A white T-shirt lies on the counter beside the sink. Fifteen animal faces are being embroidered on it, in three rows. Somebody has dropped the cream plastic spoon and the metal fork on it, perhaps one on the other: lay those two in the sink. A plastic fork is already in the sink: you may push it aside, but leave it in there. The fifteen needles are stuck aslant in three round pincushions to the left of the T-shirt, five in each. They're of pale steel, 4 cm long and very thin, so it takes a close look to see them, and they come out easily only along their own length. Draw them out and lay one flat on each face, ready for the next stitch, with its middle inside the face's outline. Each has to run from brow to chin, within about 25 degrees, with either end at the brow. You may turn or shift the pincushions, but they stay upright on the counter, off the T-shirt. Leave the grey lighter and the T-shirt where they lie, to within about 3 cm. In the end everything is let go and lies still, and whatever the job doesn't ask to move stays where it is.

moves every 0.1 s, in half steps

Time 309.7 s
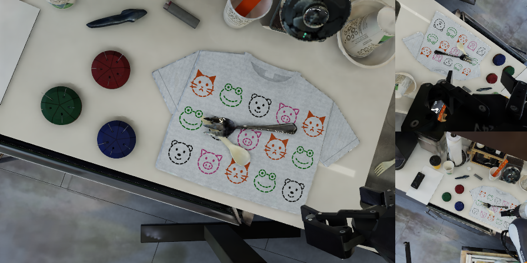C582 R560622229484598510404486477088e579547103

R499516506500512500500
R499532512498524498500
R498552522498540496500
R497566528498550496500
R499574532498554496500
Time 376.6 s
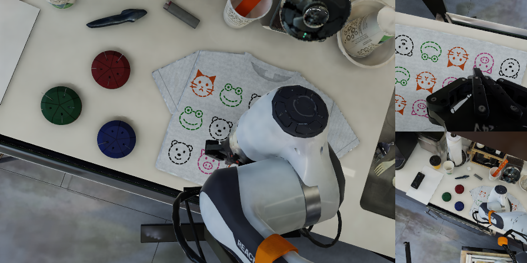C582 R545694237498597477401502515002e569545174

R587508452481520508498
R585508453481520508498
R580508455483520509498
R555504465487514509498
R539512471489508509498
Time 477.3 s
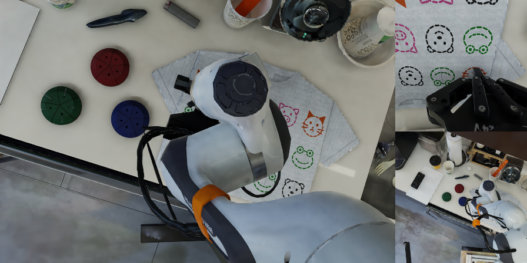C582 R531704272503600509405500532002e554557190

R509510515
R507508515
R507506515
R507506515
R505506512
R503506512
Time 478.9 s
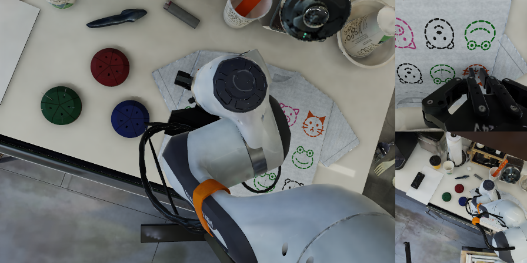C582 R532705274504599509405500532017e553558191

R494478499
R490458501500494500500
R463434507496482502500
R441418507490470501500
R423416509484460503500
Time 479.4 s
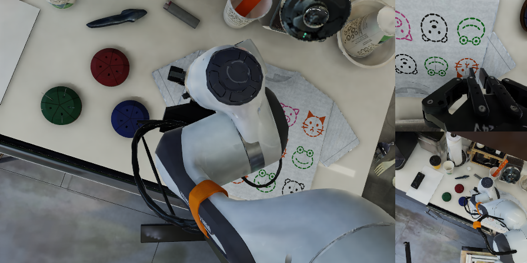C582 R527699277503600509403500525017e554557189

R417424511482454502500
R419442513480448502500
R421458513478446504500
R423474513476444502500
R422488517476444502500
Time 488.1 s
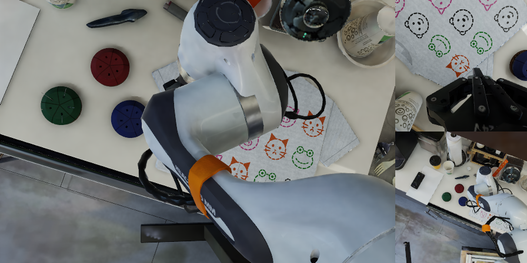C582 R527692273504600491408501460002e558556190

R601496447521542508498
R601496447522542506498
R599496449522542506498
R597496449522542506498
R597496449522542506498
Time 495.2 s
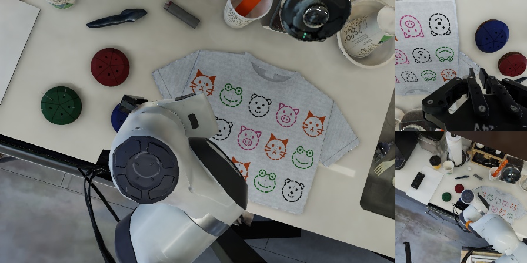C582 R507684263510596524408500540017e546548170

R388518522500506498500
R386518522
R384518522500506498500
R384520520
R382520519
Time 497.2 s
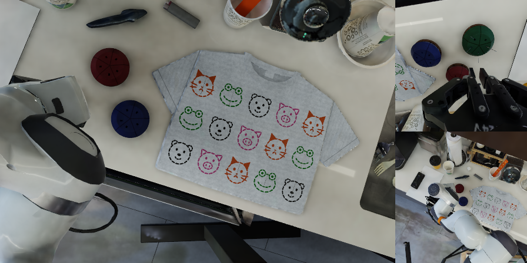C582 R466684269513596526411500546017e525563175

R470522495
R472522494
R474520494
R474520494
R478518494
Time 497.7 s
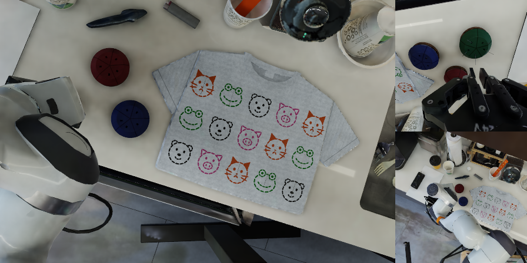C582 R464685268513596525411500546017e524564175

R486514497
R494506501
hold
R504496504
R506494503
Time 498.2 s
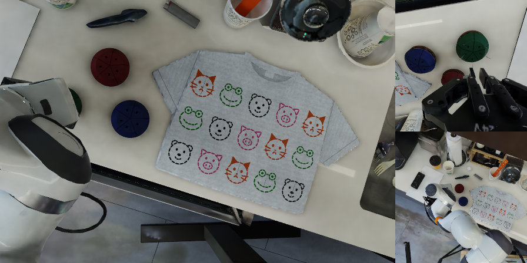C582 R462687268513596525411500546017e522566175

R504496500
R504498498
R502498496
R502498496
R502498496
R502498496
R502498496
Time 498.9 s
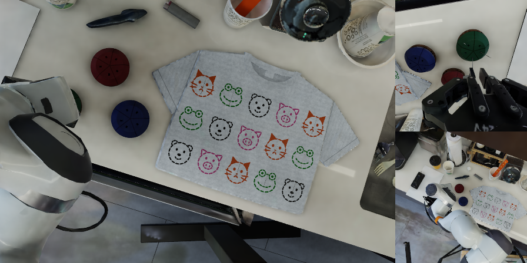C582 R462687269513596525411500546017e522566175

R504516502
R507530507
R507538509
R507544513
R505544516
R500540520
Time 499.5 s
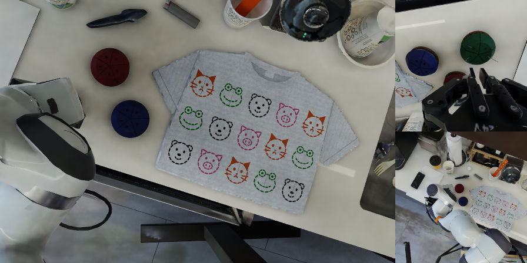C582 R464692268515596523411503546017e521567176

R496536522
R494532522
R492530521
R490530521
R490528521
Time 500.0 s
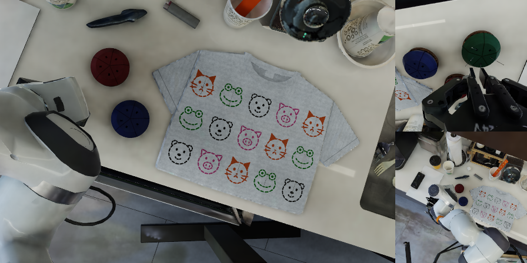C582 R466695269515596523411503546017e520569177

R488522519
R488520519
R490518517
R490518517
R490518517
R490518517
R491516515
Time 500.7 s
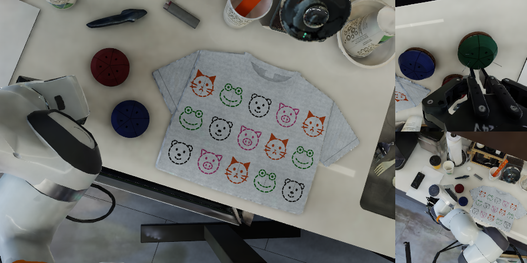C582 R465697271514596524411501546017e520570178

R493512511
R493508505
R494500501
R494492497
R496490496
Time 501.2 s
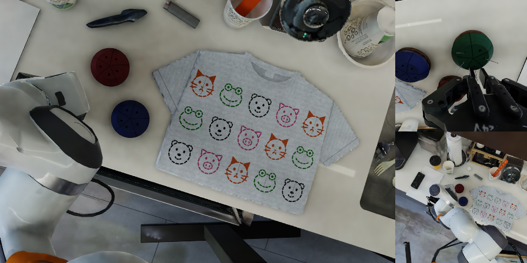C582 R464699272513596525411500546017e519572180

R501492494
R505494494
R507496495
R507496495
R507496495
R507496495
R505474492
R505452492
R502432480
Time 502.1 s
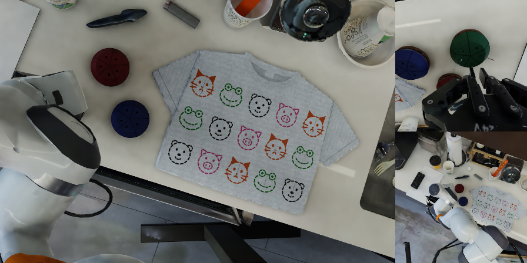C582 R463696273512596525411499546017e520571179

R497418468
R501438468
R504464474
R511488487
R514502495
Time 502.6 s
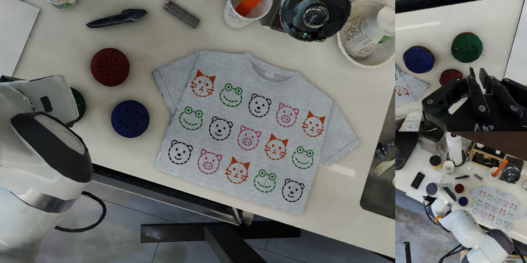C582 R461686269511597524411499546017e523565176

R514504499
R512502501
R508500501
hold
hold
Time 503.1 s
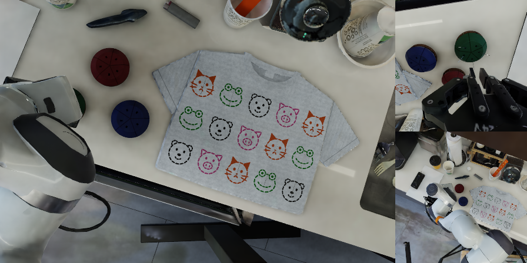C582 R463687269513596524411500545017e523565175

hold
hold
hold
R503514506500490500500
R505526510500478500500
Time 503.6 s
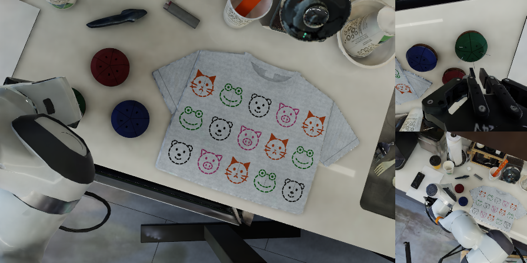C582 R463687268513596525410501544017e523565175

R505538514500472500500
R502544518500472502500
R498546520500474504500
R494544520499478506500
R492538519499480506500
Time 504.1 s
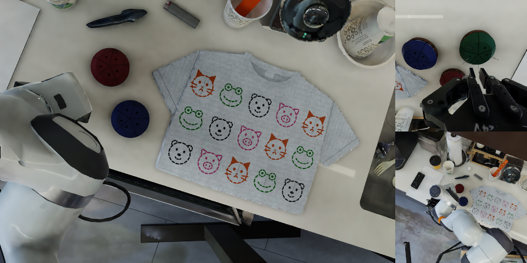C582 R466693270512596526406503533017e523566177

R490534519500482504500
R490526517500484504500
R489526515500488504500
R486526517501490506500
R486526517501492506500
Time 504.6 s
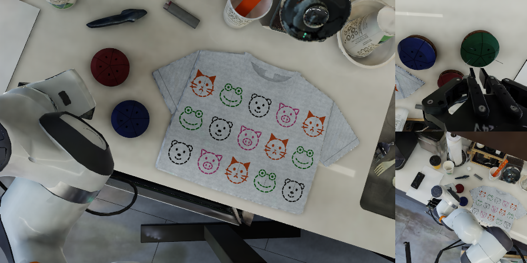C582 R466696270511596526404503529017e522568178

R486522517501492506500
R489520515500492504500
R491518515500494504500
R491518515500494504500
R491518515500494504500
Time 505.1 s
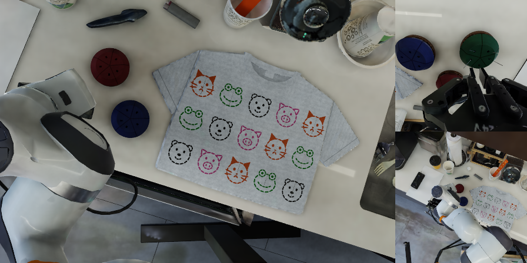C582 R466696271510596526404502528017e522568179

R491516515500494504500
R491514513
R493512507
R492506501
R492496499
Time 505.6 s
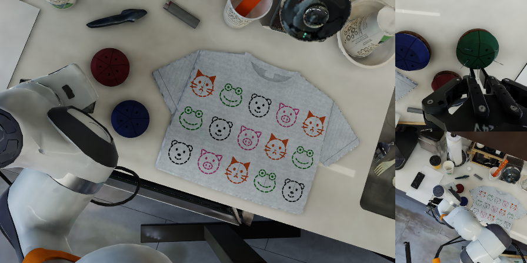C582 R465699273508596527403501525017e522571181

R494490495
R498492496
R503492494
R503494494
R505494494
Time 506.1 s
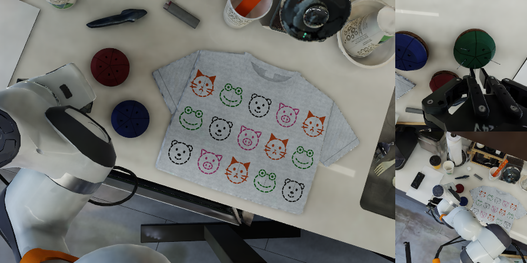C582 R464699273507596527403500525017e522571181

R505494494
R505494494
R505494494
R505496494
R507498495500502498483
R507500495500502498483
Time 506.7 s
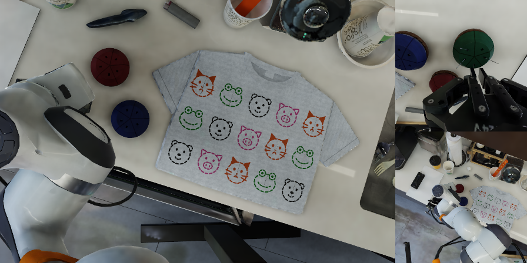C582 R464698273507596527403500525009e522570181

R507500495500502498486
R504500496
R506490503
R507480509
R511470515
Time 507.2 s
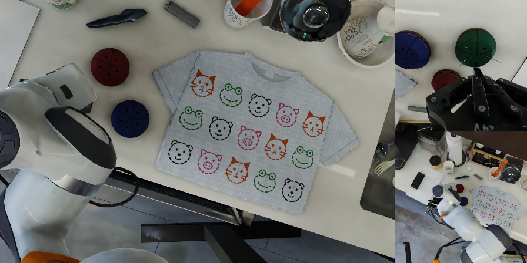C582 R465697273508596527403501526002e522569180

R514462519
R525450508496500502498
R538438497492500503498
R560454479486500505498
R575470465481500506498
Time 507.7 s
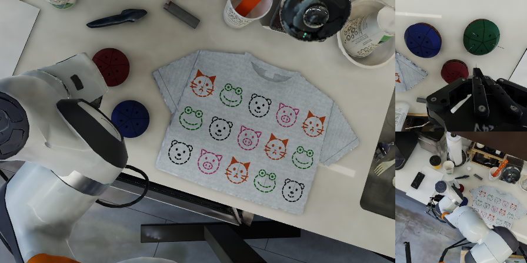C582 R471689273508597523404501528002e528564179

R584488455479500508498
R587500450479500508498
R587506448479498508498
R583506449479498508498
R581506451479500508498
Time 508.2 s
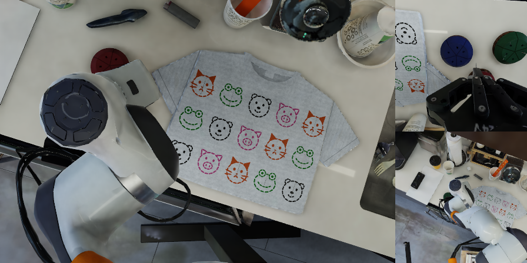C582 R488690264505599509404502529002e538556178

R581506453481500510498
R581508453481500510498
R583508453481500510498
R582508455481500508498
R580506457481500508498
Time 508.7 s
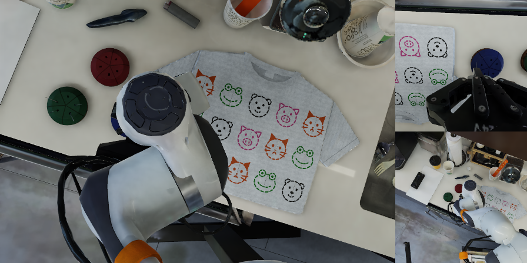C582 R504693255500600495405502530002e546552178

R580506459481500508498
R580506459481502508498
R580506461483502509498
R580508463483502511498
R580508463483502511498
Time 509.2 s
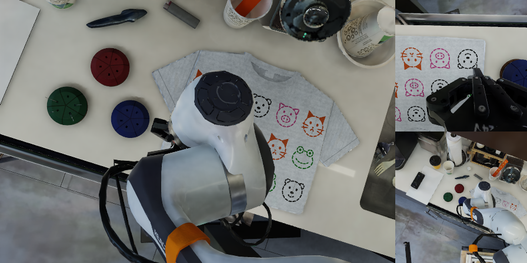C582 R520696245496598482405502531002e553549177

R577508465483500509498
R554502479489500507498
R543510486493500505498
R535518489493500505498
R533524491493500505498
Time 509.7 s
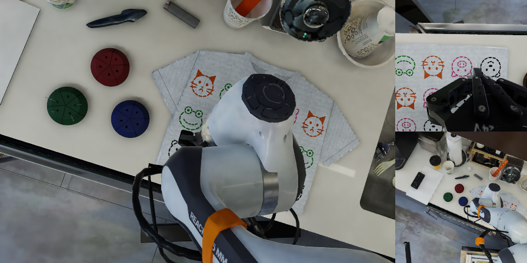C582 R531698239492596473405501531002e556548178

R532524497496502504498
R530526503496502504498
R524524506
R519522510
R513524513
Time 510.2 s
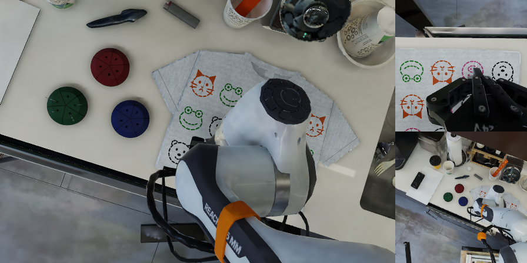C582 R535701235491595470405501532002e558549179

R511526517
R508528519
R508530521
R508528525
R506522527
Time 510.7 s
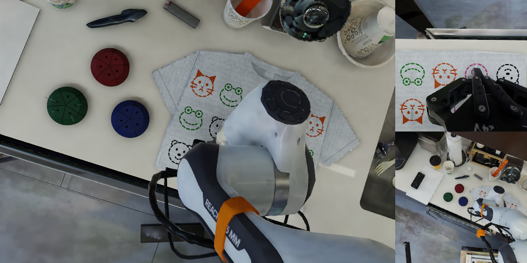C582 R536703234491594468405501532002e557550180

R503518528
R503516530
R503514530
R503514530
R502514526
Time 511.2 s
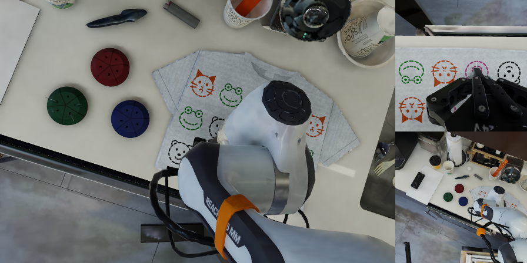C582 R537704235490595470405500532002e557550181

R500510520
R499506514
R497502508
hold
hold
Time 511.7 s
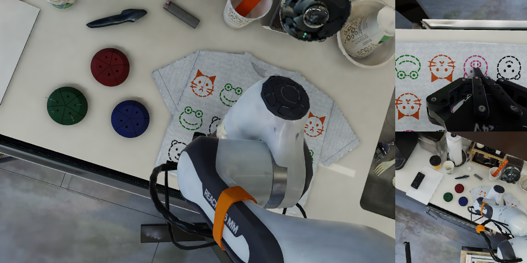C582 R537706238490595471405500532002e557552183

hold
R500498496
R500498496
R500498496
R500498496
R500498496
R500498496
R500498496
R500498496498500500515
R500498496498500500515
R500498496498500500513
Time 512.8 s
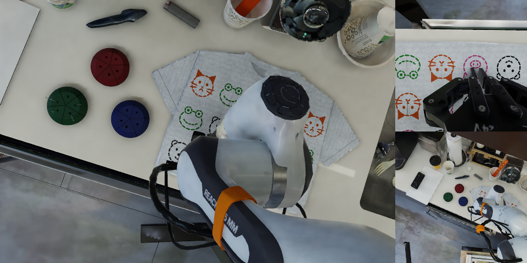C582 R537706238490595471405500532013e557552183

R500498496
R496478498500498500500
R492456499
R465432511504486498500
R442412521508476497500
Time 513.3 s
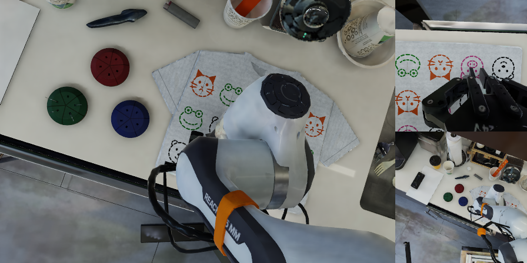C582 R534701239491595472404499528017e557550181

R425412527510470495500
R419422529510470495500
R419440529513466493500
R423456533513462493500
R421472535515458493500
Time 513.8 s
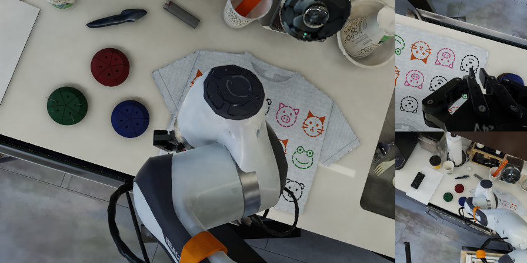C582 R518689243497598479400498506017e556547174

R416480539516456495500
R414492542516452497500
R413502546518448498500
R411510552520446500500
R409514556520444502500
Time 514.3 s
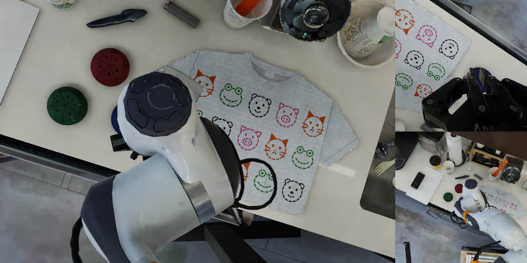C582 R502685248502599489403499475017e551548174

R407516556520444504500
R404514558520444506500
R402514557521444508500
R403512555519444510500
R401512555519444510500
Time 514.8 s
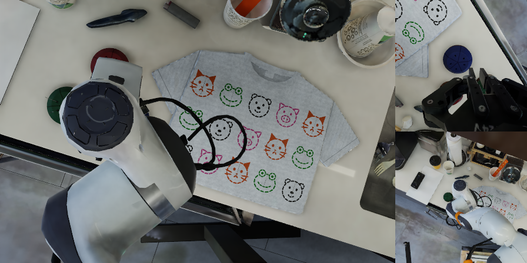C582 R485685254498600500417499444017e546552178

R401512555519444510500
R401512555517444512500
R405512552515446511500
R428512546513458509500
R438512545511466509500
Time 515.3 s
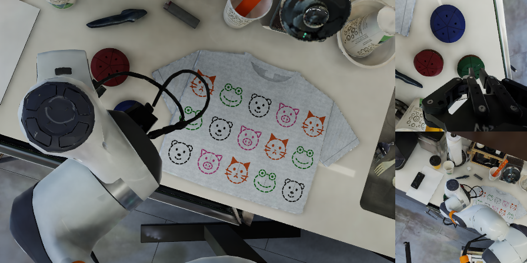C582 R470686260490599506438499421017e542557182

R446512541509470509500
R450510538509472509500
R455510536507476509500
R459510530507480507500
R467510527505484507500
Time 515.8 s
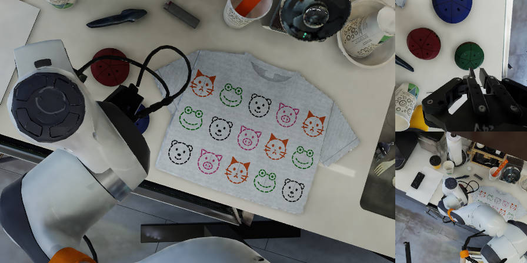C582 R463686263485599507451499413017e541559186

R470508525506486505500
R470508523506488505500
R470508523505488507500
R470508523505486507500
R474508524505488507500
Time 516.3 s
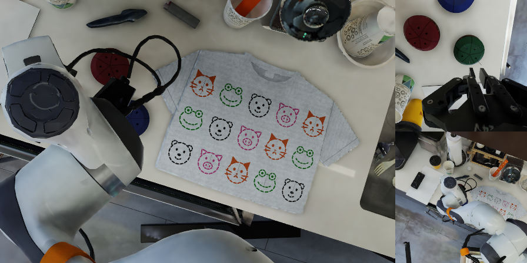C582 R460686264483598508457500410017e540561187

R478508522504492504500
R482508518504494504500
R484508517
R487508515
R489508515
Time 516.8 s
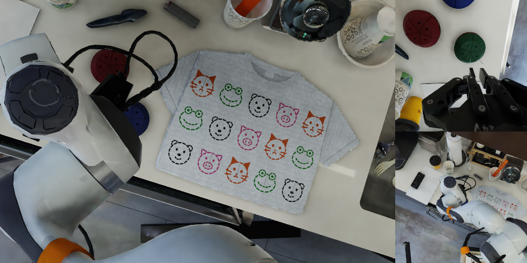C582 R459686265482598508459500409017e540562188

R489508515
R491508513
R493506509
R495504506
hold
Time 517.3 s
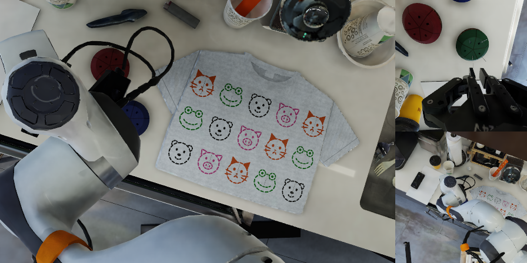C582 R458687267480598508459500409017e540563190

hold
hold
hold
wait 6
R500516498
R500532500500498498500
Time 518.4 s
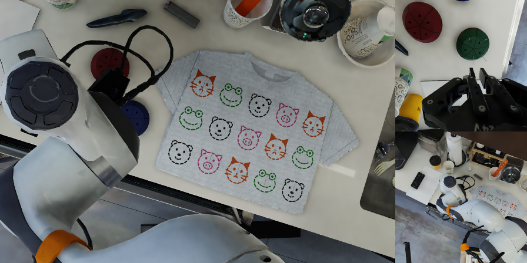C582 R457688267481598509460500408017e540564190

R498540500
R496544502
R494540503
R491534507
R489528509
